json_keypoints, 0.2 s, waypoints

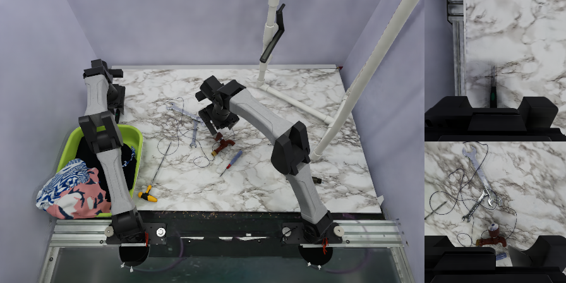R 356 2 93, 21 14 -97, 55 -84 0, 67. L 502 449 18, 26 1 -97, 1 -100 0, 39. Camera -161 44 948, 49 0 -87, 0 -100 0
{"right": {"points": [330.6, -15.4, 208.8, 332.5, 38.1, 92.9, 380.1, -34.9, 92.8]}, "left": {"points": [470.3, 448.1, 133.8, 501.9, 419.5, 17.9, 501.1, 478.2, 18.1]}}

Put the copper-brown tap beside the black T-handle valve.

{"right": {"points": [330.6, -15.4, 209.0, 332.0, 38.7, 93.1, 380.6, -35.5, 93.0]}, "left": {"points": [470.4, 447.9, 135.5, 501.7, 419.6, 19.4, 500.7, 478.1, 19.6]}}
